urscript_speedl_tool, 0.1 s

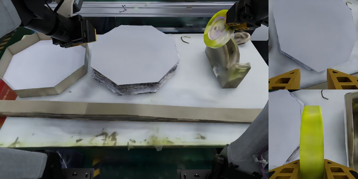R 303 306 492, -33 80 49, 93 36 3, 21. L -142 315 428, 38 74 55, 92 -37 -15, 29. Camera 551, 0 80 61, 100 0 0

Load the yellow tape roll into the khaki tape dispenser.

speedl(in_tool([0.065, 0.115, -0.046, -0.23, 0.09, -0.16]), a=5) # right
rq_move(255) # right
speedl(in_tool([-0.004, 0.003, 0.009, 0.00, 0.00, 0.00]), a=5) # left
rq_move(173) # left
